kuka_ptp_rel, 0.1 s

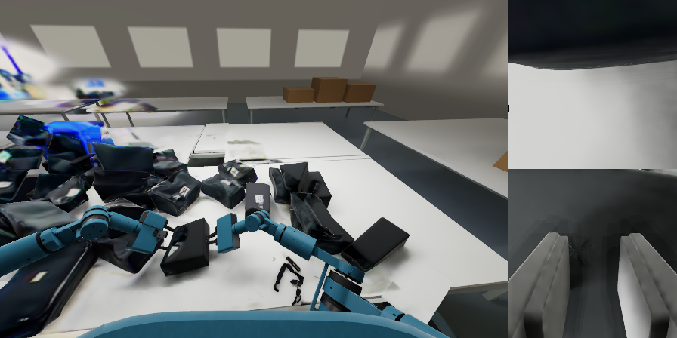R joints 143 -115 31 40 67 -45 -68, 492 202 60, 8 80 -60, -93 -16 -34, 18. L joints -111 -41 137 -115 -56 60 53, 482 369 78, 25 -46 -85, -94 9 -32, 68. Torso joints 269. Base. Camera 56 2 744, 83 0 -56, 0 -100 0

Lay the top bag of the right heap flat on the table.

R: PTP_REL {A1 0.40, A2 0.42, A3 -1.11, A4 0.20, A5 0.85, A6 0.24, A7 0.25}
R: GRIP(18.5)
L: PTP_REL {A1 0.02, A2 0.00, A3 0.00, A4 -0.02, A5 -0.02, A6 -0.05, A7 -0.01}
L: GRIP(68.2)
